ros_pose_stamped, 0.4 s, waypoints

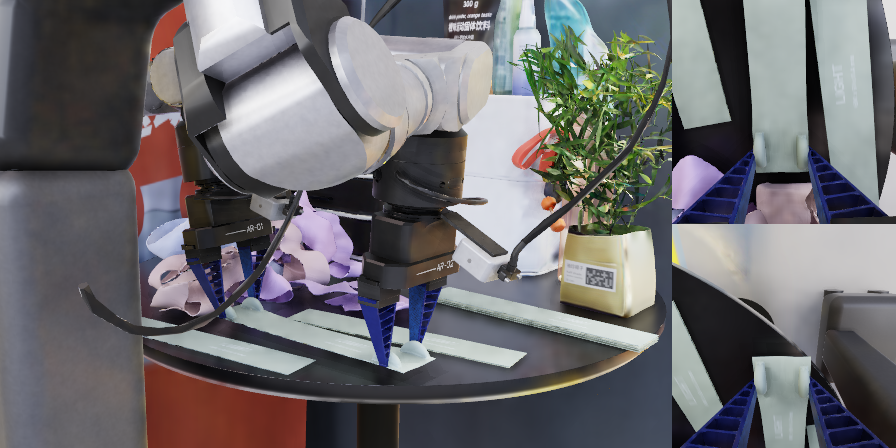R 214 -245 27, 0 1 -100, -100 -3 0, 49. L 204 3 25, 1 -24 -97, -100 -4 0, 49. Camera -421 -762 329, 71 68 -20, 69 -72 0
right_pose: {position: {x: 0.2139, y: -0.2451, z: 0.0272}, orientation: {x: -0.718, y: 0.696, z: 0.003, w: 0.002}}
right_gripper: {position: 0.0489}
left_pose: {position: {x: 0.2041, y: 0.0027, z: 0.0247}, orientation: {x: 0.714, y: -0.690, z: 0.085, w: 0.083}}
left_gripper: {position: 0.0489}

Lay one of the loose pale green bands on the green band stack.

right_pose: {position: {x: 0.2157, y: -0.2479, z: 0.0407}, orientation: {x: -0.720, y: 0.694, z: -0.001, w: 0.000}}
right_gripper: {position: 0.0357}
left_pose: {position: {x: 0.2064, y: 0.0021, z: 0.0389}, orientation: {x: 0.718, y: -0.685, z: 0.088, w: 0.083}}
left_gripper: {position: 0.0360}
